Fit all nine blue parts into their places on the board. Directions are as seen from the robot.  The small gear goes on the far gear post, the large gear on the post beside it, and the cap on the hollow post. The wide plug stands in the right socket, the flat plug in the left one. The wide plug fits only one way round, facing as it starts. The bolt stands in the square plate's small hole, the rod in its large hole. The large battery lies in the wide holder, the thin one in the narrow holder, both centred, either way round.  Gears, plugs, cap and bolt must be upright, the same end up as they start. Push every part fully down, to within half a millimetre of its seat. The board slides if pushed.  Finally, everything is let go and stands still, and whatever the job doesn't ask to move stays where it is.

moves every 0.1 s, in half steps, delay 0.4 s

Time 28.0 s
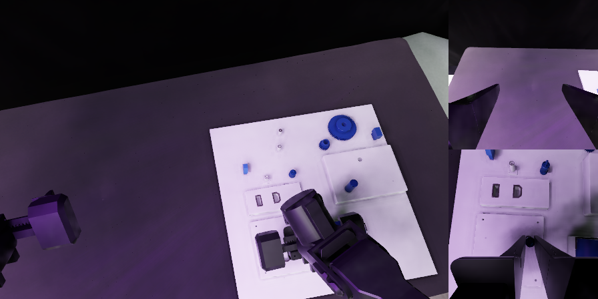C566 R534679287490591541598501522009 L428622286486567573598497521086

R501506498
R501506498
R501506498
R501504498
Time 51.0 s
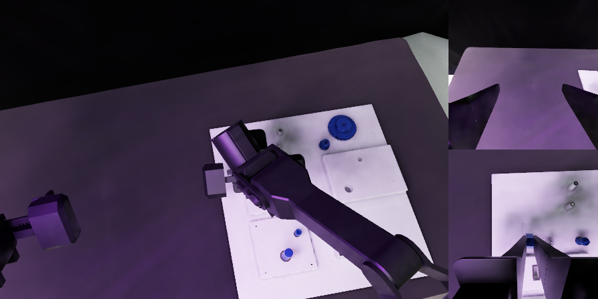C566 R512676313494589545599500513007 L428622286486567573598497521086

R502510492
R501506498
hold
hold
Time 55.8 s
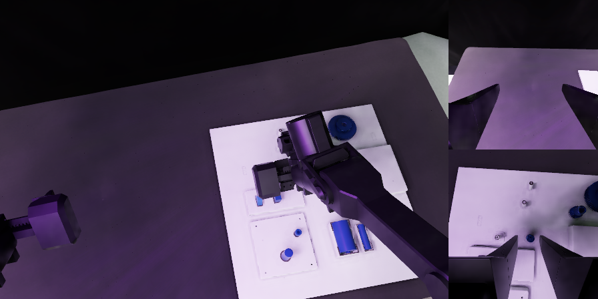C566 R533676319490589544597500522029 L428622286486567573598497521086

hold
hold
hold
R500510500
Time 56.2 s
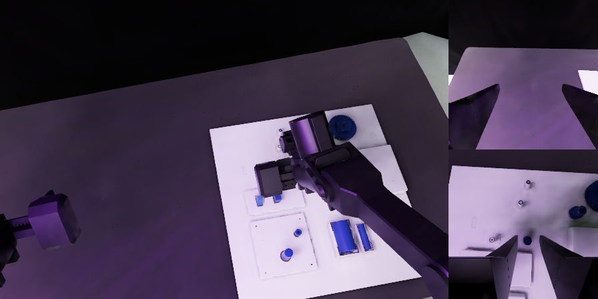C566 R534677320490589544598500522029 L428622286486567573598497521086

R499522498
R501528498
R500528500
R500522500
R500516500
R500508500499502502495
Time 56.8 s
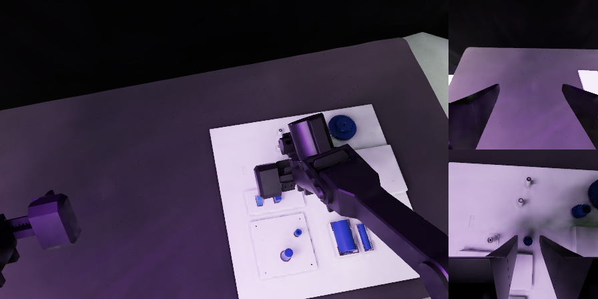C566 R534681319490589544597500522029 L428622286486567573598497521086

R500504500499502502495
R500502500500500500473
R500502500500500500480
R500500500500500500488
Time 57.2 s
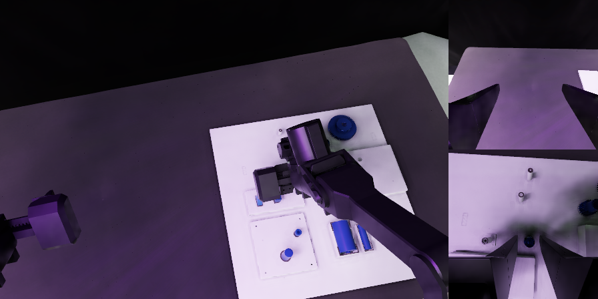C566 R534684319490589544597500522028 L428622286486567573598497521086

R500500500500500500490
R500500500500500500490
R500500500500500500490
R500490500
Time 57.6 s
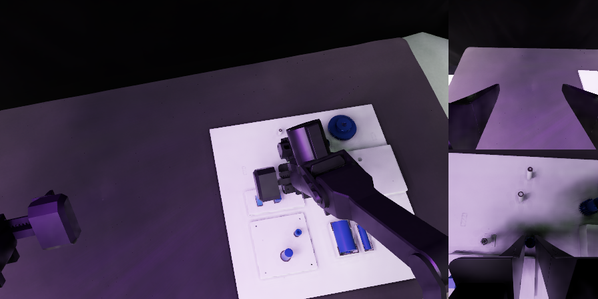C566 R534684320490589544598501522011 L428622286486567573598497521086

R500482500
R482466497
R463458492
R445472489
R439490489
R453502491
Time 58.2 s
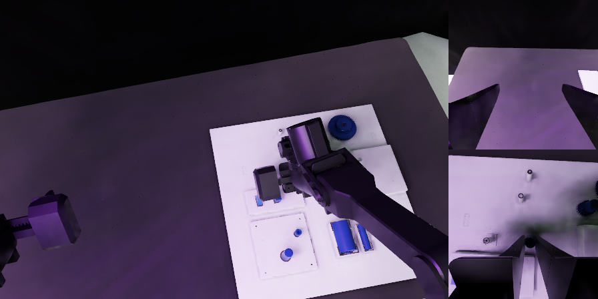C566 R533681319489589544598501522011 L428622286486567573598497521086

R467506493
R484508498
R492508500
R496504501
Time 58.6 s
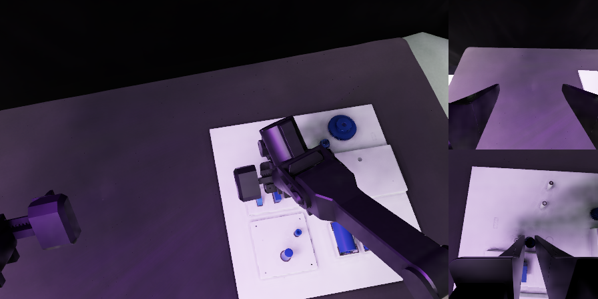C566 R522678317489589544597501522011 L428622286486567573598497521086

hold
hold
hold
R500502500
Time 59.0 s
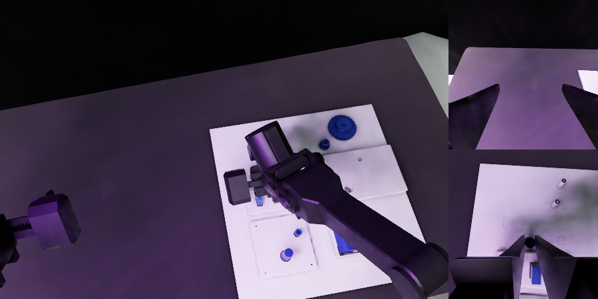C566 R520679317490589544597500522011 L428622286486567573598497521086

R502504501
R501506498
R501506498
R500504500
R500506500
R500508500
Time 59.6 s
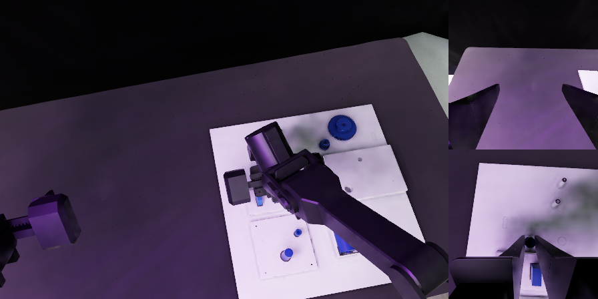C566 R520680317490589545598500522011 L428622286486567573598497521086

R500508500
R500506500
R500506500
R501506498
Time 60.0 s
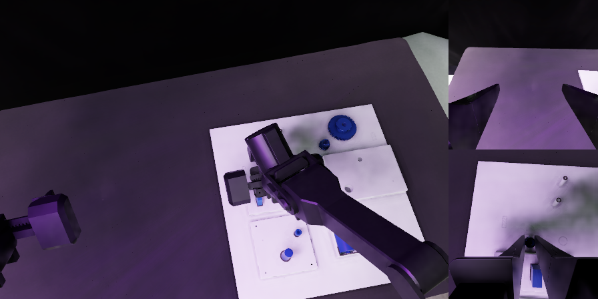C566 R520681317490589545598500522011 L428622286486567573598497521086

R501504498
R500500500
R500500500
hold
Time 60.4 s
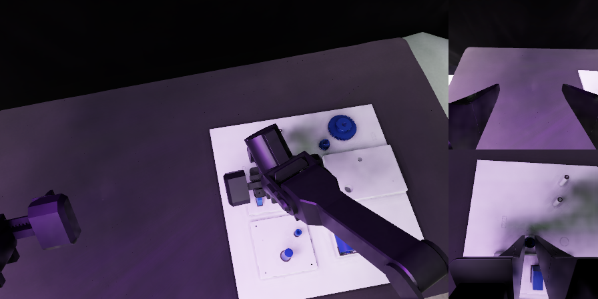C566 R520681317490589545598500522011 L428622286486567573598497521086

hold
R501502498500500500514
R501502498500500500513
R501502498500500500513
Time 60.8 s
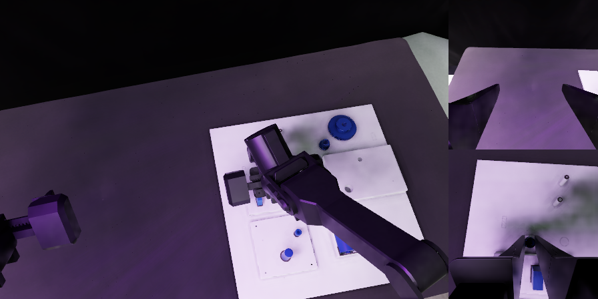C566 R520681317490589545598500522011 L428622286486567573598497521086

hold
hold
hold
hold
hold
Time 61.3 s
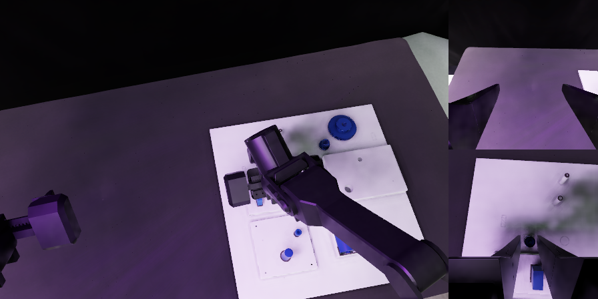C566 R520682316490589545598500522023 L428622286486567573598497521086

hold
R500490500
R500478500
R512460508
R525450513
R564460539502500499507
R596482558504500499507
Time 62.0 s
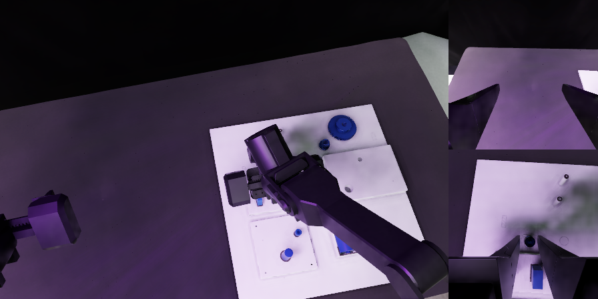C566 R520680317490589545598500522024 L428622286486567573598497521086

R614494567506500500500
R610498566
R589506554504498501500
R569514544
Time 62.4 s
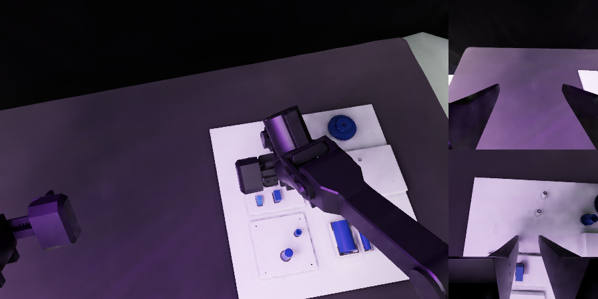C566 R531673323490588546598500522032 L428622286486567573598497521086

R541520526
R525522515
R509520507
R504516501
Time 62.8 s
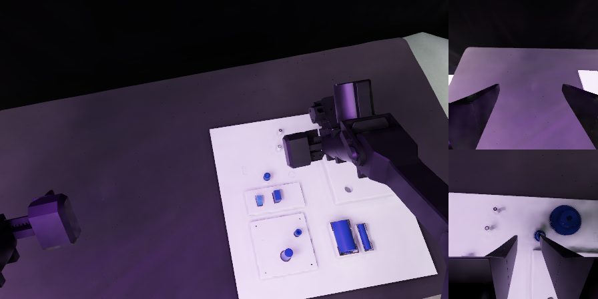C566 R550674335489587548597500522030 L428622286486567573598497521086

R500508500
hold
hold
hold
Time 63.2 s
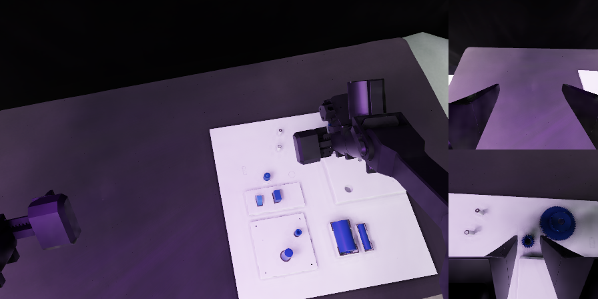C566 R553677337488587548598501522030 L428622286486567573598497521086

hold
R500508500502500499500
R499518502
R499518502
R500514500
R501508498500502500495
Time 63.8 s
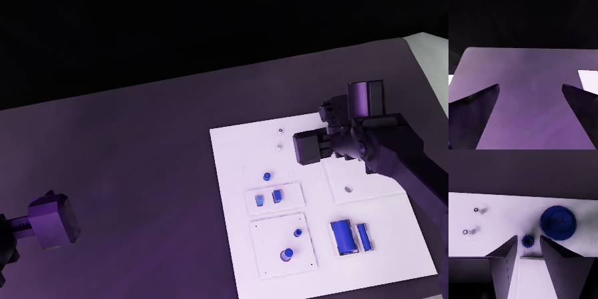C566 R553678337488587548597501522030 L428622286486567573598497521086

R501506498500500500495
R502504501500500500472
R500502500500500500478
R500502500500500500487
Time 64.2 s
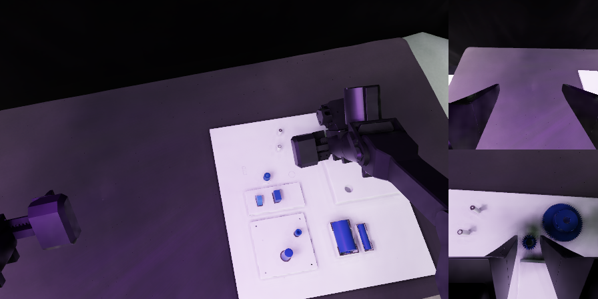C566 R552681337489586549597500523028 L428622286486567573598497521086

R499502498498500499488
R501502498498500499488
R501502498500500500488
R500500500
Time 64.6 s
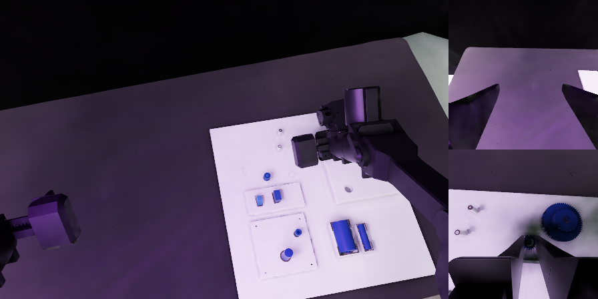C566 R553681337489586550598500522012 L428622286486567573598497521086

hold
R500490500
R499482502
R484464506
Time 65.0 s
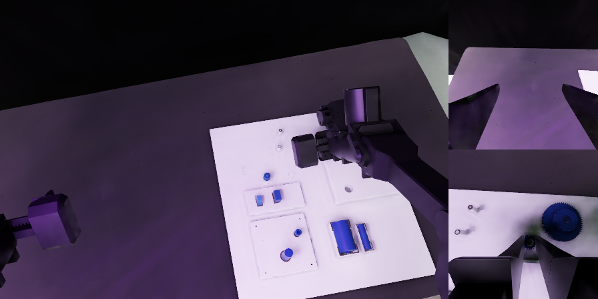C566 R553681337489586550598500522012 L428622286486567573598497521086

R468446510
R430458520
R400476530
R406494530
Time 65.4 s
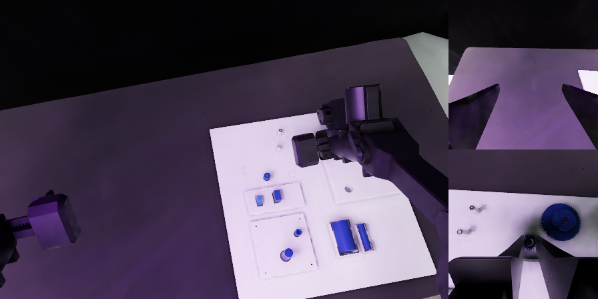C566 R552678337489587549597500522012 L428622286486567573598497521086

R429504524
R458510517501502502490
R472512511
R486510506
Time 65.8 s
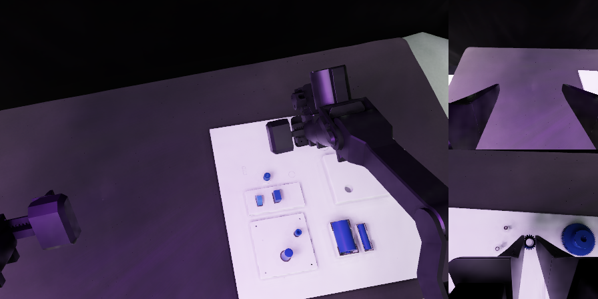C566 R535673342489586549597500523012 L428622286486567573598497521086

R497508503
R499506502
hold
hold
